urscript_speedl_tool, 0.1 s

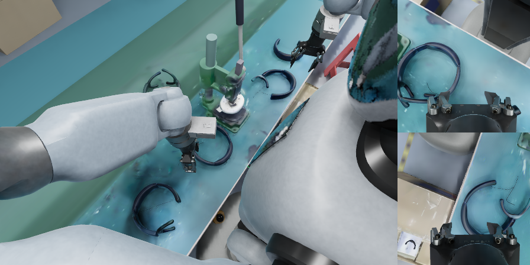R 404 636 660, -1 100 4, -96 -2 29, 70. L -16 655 270, 16 99 3, -11 5 -99, 70. Camera 753, -1 87 50, 100 1 0

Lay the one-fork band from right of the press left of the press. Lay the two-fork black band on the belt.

speedl(in_tool([0.002, 0.002, 0.004, 0.00, 0.00, 0.00]), a=5) # right
rq_move(82) # right
speedl(in_tool([0.080, -0.048, 0.009, 0.06, -0.06, 0.42]), a=5) # left
rq_move(81) # left
